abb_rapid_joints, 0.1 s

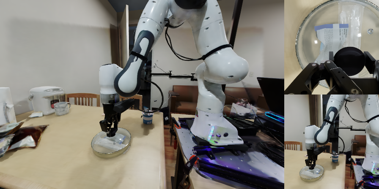R joints 3 20 7 -136 -7 157 28, 495 90 74, 0 0 -100, 20 98 0, 55. Camera 272 508 387, 15 -96 -23, -99 -16 1
MoveAbsJ [2.6,20.2,6.8,-136.4,-7.0,157.1,27.7], vmax, fine, tool0;
g_MoveTo 55.1;

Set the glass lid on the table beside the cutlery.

MoveAbsJ [1.2,12.8,8.6,-137.3,-4.4,150.3,25.6], vmax, fine, tool0;
g_MoveTo 15.5;
